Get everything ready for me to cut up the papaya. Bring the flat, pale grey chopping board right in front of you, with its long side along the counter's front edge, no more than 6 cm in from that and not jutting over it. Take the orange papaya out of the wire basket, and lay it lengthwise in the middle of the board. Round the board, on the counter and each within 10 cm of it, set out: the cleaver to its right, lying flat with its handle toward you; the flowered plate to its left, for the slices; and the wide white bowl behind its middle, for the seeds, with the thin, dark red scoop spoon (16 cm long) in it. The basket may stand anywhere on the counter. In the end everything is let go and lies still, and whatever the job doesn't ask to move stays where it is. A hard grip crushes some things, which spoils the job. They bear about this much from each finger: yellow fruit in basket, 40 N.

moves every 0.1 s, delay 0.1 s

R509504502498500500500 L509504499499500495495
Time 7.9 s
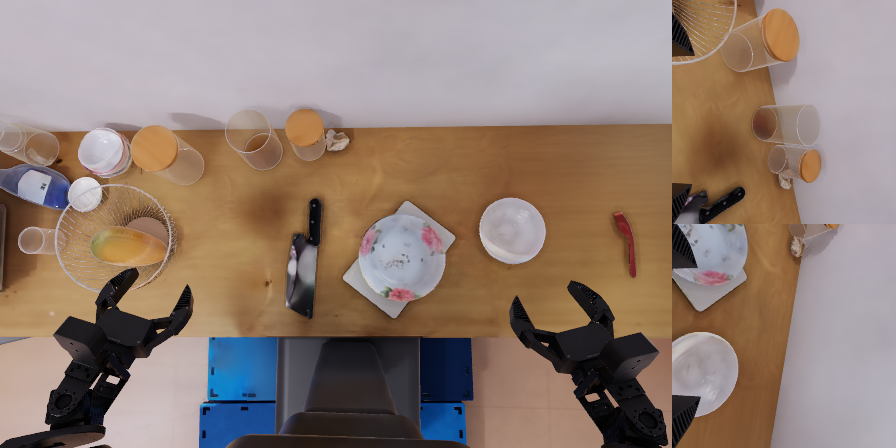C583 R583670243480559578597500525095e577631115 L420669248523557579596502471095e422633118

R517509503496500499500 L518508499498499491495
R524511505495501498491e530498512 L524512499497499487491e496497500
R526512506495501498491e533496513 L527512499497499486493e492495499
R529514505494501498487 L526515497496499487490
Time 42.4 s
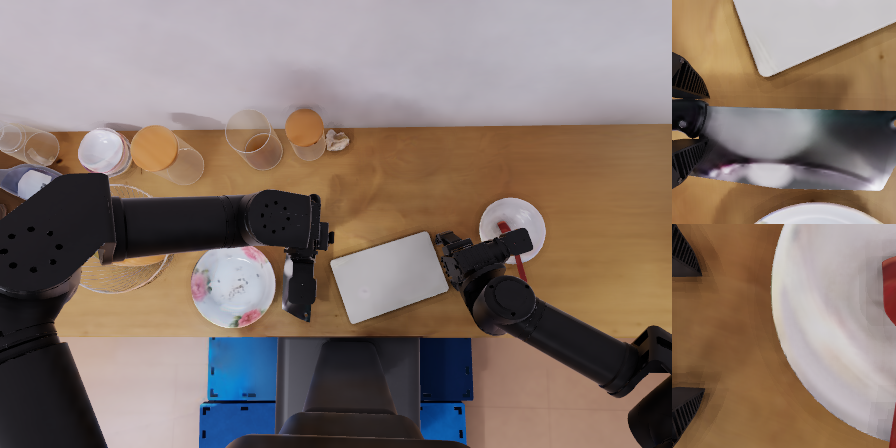C583 R560734252500600500532500405086e612638197 L479714264496600500400496506034e417599249

R482501483500507500500
R478501479499507501500
R478501479499506501500
R479501481499506501500 L500499500500494500490
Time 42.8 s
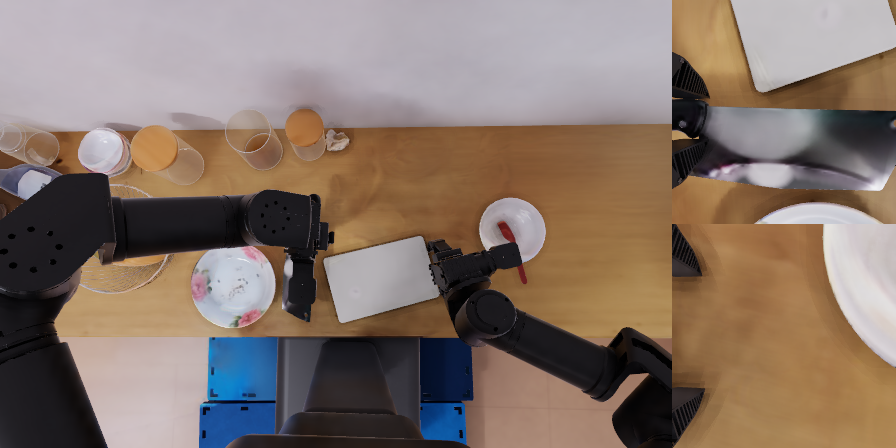C583 R553734245501600500520500402086e608643196 L479714264496600500400496504034e417599248

R478501481499506501500 L500499501500488500490
R477501482500506501500 L500499501500483500490
R476501482499506501500 L500500501500480500490
R476501482499506501500 L501500500500480499490
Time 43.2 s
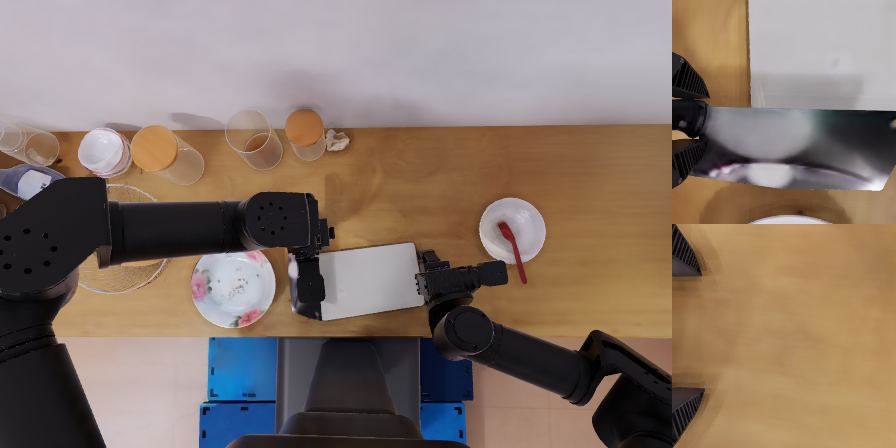C583 R546734240500600500512500401086e603648195 L479714264496600499401496484034e415601248

R477500484500506500500 L501499499500481499490
R477500483499506500500 L501499499500480500490
R476501484499505501500 L501499500500480500490e493514494
R478501487499504501500 L502499500500481500490e493515494
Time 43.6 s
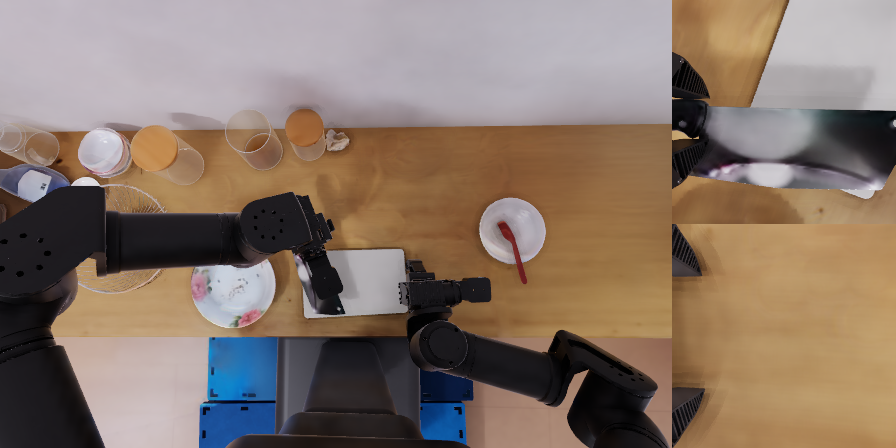C583 R536734234500600500502500400086e595653196 L479713264496600499412496454034e412605246

R480501488499504500500 L502500499499480499490
R491495493 L503500499499480499490
R501489498 L502500500500480500490
R510477504501497501500 L504499499500481500490
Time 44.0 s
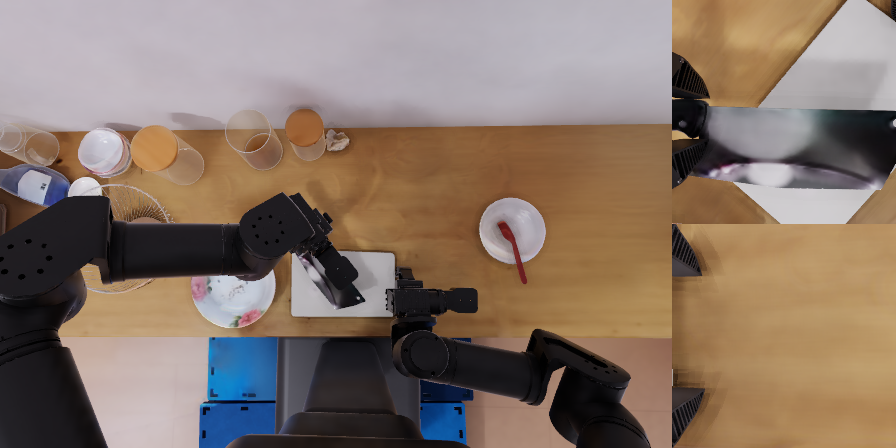C583 R534731232500600499500499400086e594653196 L480713264497600497429496430034e411610244

R512469506502495502500e522486502 L506499498499482499490
R507477506502496502500e515490501 L505500499499489499490
R510484507502493503500 L505500500500488499490
R517485509503489504500 L506500500500483500490
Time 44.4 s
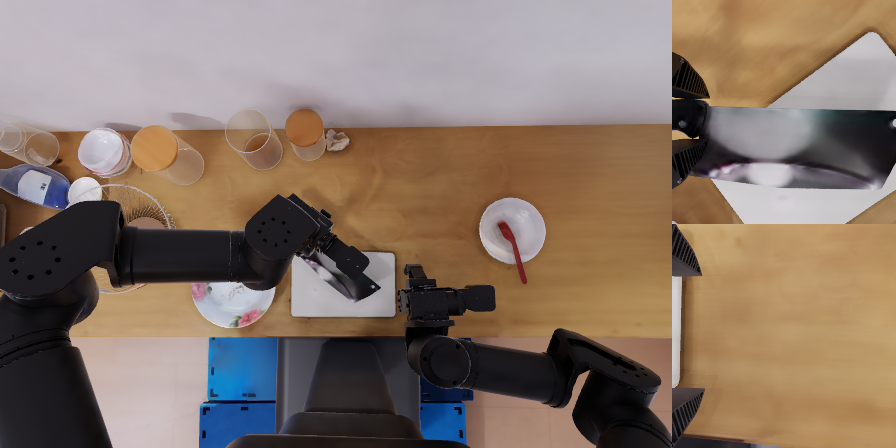C583 R539722234497600502510502400086e604646195 L481713264498600496445495417034e413614244

R524483513505488504494 L509500498499481499490
R522483511504488505494 L510500497499481499490
R523483512504488505491 L509500498499480499490
R524483513505488504493 L511500498498480499490
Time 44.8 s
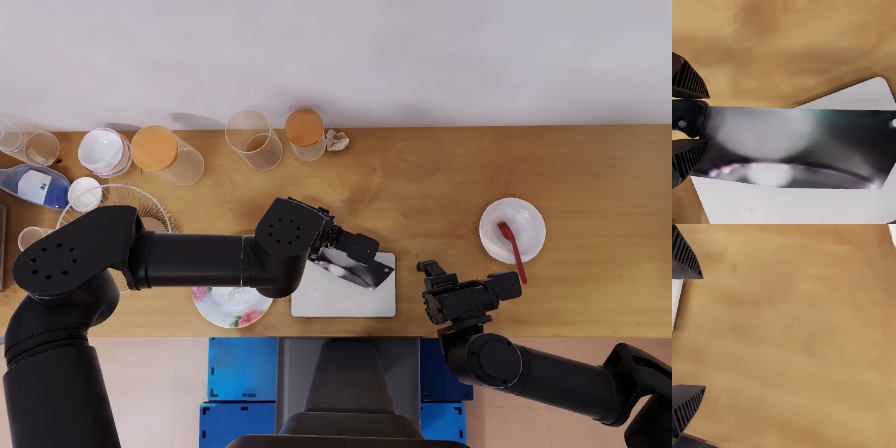C583 R547717238490599506525508403080e615636191 L484713263500600494467495406034e416620243

R524485513505487504492 L511501498498480499490
R524486512504487504495 L512501498499480499490
R527488514505487504493 L513501497498481499490
R527489514505487504495 L514501496498481498490
